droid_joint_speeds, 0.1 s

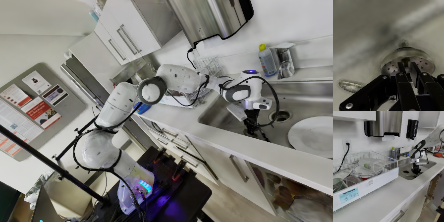R joints -14 67 -13 -73 17 119 -4, 577 -244 -102, -30 17 -94, 49 87 0, 15. Camera 82 -744 615, 31 85 -43, 66 -51 -55

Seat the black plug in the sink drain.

[0.03, -0.62, -0.01, -0.81, 0.04, 0.89, -0.27, 1.00]
